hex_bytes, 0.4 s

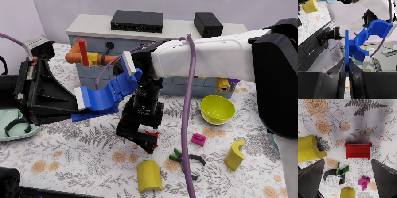R 23 471 336, -13 99 -6, 19 9 98, 90. L -103 247 235, 98 8 19, 12 -97 -20, 6. Camera 519, 3 69 72, 100 -4 0

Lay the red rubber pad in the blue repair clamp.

80780E7FA8008117EB062800800800800800800FFF
